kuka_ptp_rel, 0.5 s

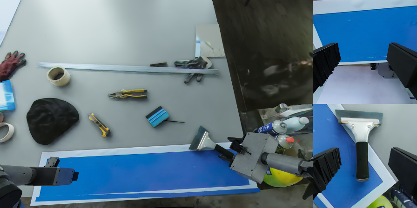R joints 150 -76 -98 -93 35 107 -14, 432 -159 85, 29 26 -92, 83 -55 11, 72. L joints 39 83 -98 -112 -24 148 -31, 339 443 121, -1 0 -100, -2 -100 0, 72. Camera 346 119 727, 40 0 -92, 0 -100 0

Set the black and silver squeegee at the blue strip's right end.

R: PTP_REL {A1 1.86, A2 -1.01, A3 -0.90, A4 9.47, A5 0.82, A6 0.01, A7 -2.87}
